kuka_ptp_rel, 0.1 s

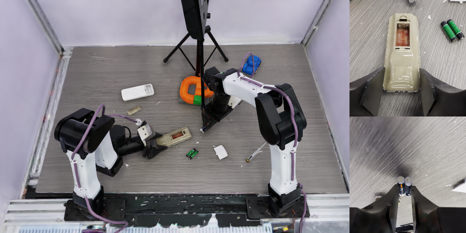R joints 26 118 84 -57 -4 77, 308 -96 28, -5 7 -100, -77 -64 -1, 18. L joints -22 112 11 83 45 13, 246 82 22, 37 -90 -22, -93 -37 0, 49. Camera -177 12 958, 49 2 -87, -1 -100 -3

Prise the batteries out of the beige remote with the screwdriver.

R: PTP_REL {A1 0.02, A2 -0.01, A3 -0.06, A4 0.10, A5 0.00, A6 0.01}
R: GRIP(5.2)
L: PTP_REL {A1 -0.05, A2 -0.10, A3 -0.02, A4 -0.16, A5 -0.16, A6 -0.03}
L: GRIP(30.1)
